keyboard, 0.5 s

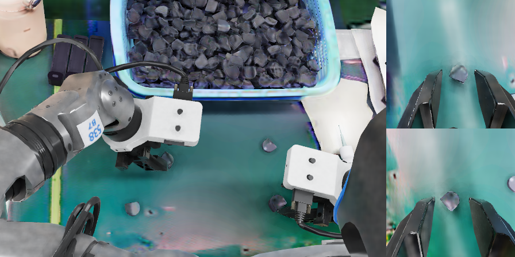R 250 676 172, -48 87 10, 20 0 98, 33. L 88 680 225, 57 82 -7, -11 -1 -99, 32. Camera 718, 17 92 35, 98 -18 0

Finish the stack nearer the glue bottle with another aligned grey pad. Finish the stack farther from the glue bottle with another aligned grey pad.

R> d12 f1 w12 e3 L> a13 f1 s21 e9 j1 z2
